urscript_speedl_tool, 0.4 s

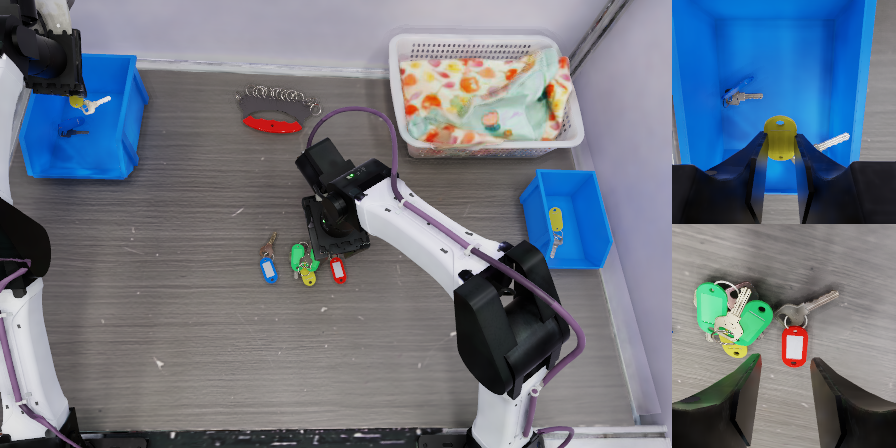R 54 802 312, -10 98 19, 96 4 28, 38. L -389 702 554, -3 82 58, 100 2 3, 21. Camera 849, 7 91 41, 100 -7 0

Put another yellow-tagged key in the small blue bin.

speedl(in_tool([-0.001, 0.002, 0.001, 0.00, 0.00, 0.00]), a=5) # right
rq_move(142) # right
speedl(in_tool([0.000, 0.001, 0.000, -0.01, 0.00, 0.00]), a=5) # left
rq_move(212) # left
